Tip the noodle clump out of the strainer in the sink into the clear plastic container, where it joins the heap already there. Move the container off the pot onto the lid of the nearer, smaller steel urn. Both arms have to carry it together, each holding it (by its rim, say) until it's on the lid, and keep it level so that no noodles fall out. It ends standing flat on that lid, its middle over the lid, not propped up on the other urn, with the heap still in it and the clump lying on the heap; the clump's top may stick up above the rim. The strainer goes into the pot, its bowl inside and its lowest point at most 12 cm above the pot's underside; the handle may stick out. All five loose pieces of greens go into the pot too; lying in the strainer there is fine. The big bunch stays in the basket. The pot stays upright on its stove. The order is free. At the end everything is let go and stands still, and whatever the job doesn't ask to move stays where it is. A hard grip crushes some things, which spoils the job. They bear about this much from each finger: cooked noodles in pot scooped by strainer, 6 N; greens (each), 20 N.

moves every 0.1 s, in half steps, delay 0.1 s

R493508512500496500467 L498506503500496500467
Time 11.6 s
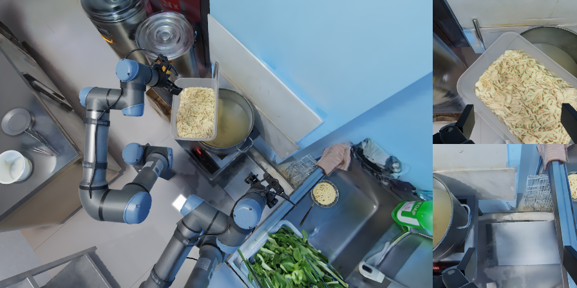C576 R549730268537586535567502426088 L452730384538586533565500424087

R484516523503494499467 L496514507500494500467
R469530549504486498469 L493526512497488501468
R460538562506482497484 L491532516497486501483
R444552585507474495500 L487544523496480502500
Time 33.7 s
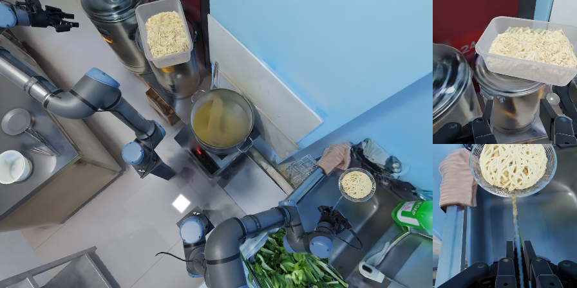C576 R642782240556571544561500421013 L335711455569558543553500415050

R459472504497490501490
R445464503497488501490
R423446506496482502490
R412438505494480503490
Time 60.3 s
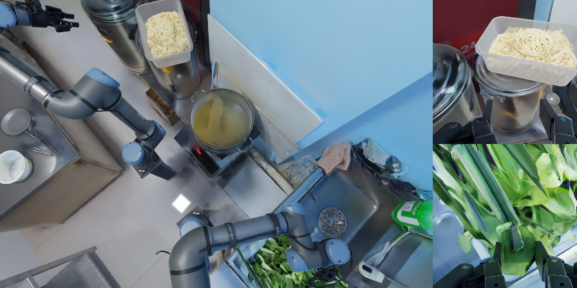C576 R597773192497598478404492475035 L335711455569558543553500415050

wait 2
R507498511
R515500522
R532500548503500499500
R543502566507500500500
R565508591510498499500
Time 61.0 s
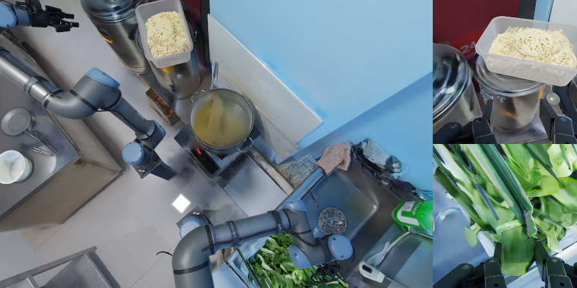C576 R602773200498598480404493475035 L335711455569558543553500415050

R580516602510498499500
R608538606510500499500
R624554601513500498500
R637582574513500498500
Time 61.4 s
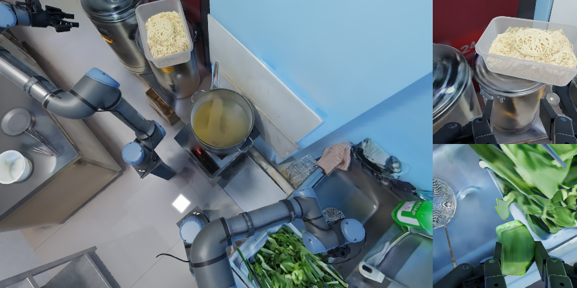C576 R620778218499599487404495474035 L335711455569558543553500415050

R641598551513498498500
R640618514509500501500
R636624496509500501500
R632630479507500500500
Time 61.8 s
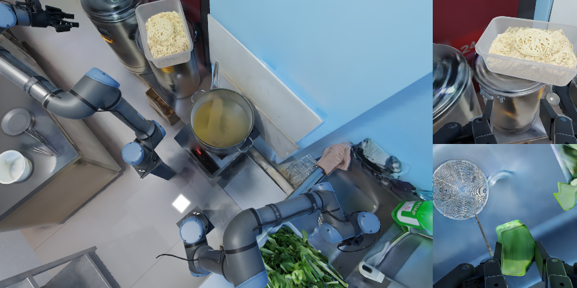C576 R645798224499600494404498473035 L335711455569558543553500415050

R631630476507500500500
R618638476507500500500
R608644477507500500500
R587652481
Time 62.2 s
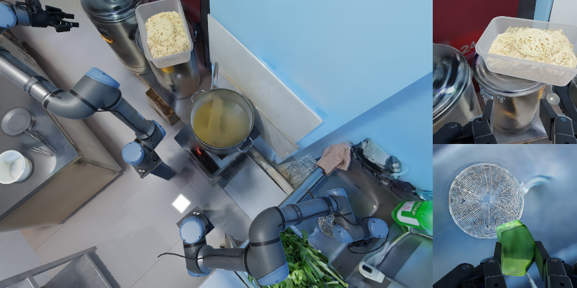C576 R668822220500600498404500473035 L335711455569558543553500415050

R574654483
R549652487
R537646489
R519626490
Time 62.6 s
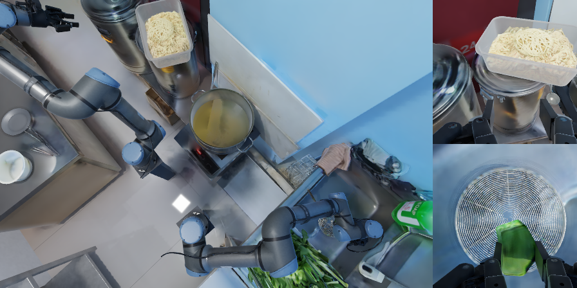C576 R678849218500600499404500473035 L335711455569558543553500415050

R514608492
R506574494
R505554496
R502526497
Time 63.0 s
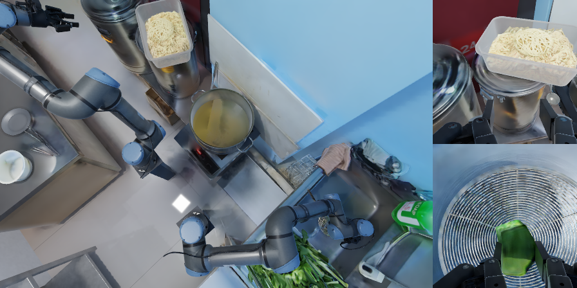C576 R680865217500600499404500473035 L335711455569558543553500415050

R502514497
R500502496
R499504497
R498504496
R499504497
R499502497
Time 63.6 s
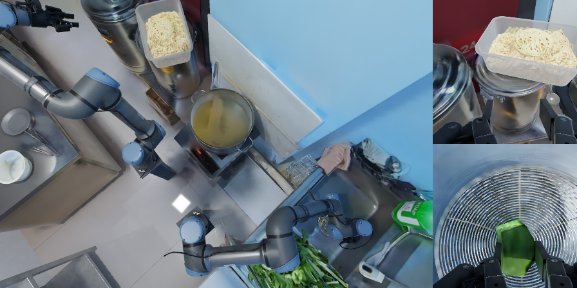C576 R681866217500600499404500473035 L335711455569558543553500415050

hold
hold
hold
R500500500502500501510
R500500500502500501510
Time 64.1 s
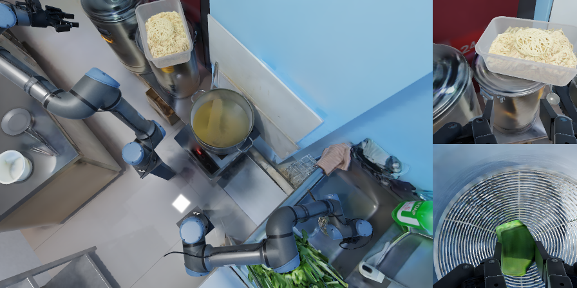C576 R680866217500600499404500473035 L335711455569558543553500415050

R500500500503500499509
hold
hold
R502494501
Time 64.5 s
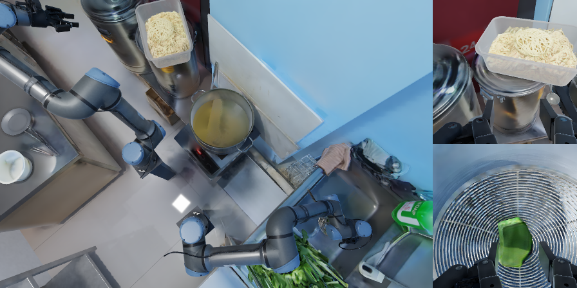C576 R680867217500600500404500473045 L335711455569558543553500415050

R502494501
R502496501
hold
hold
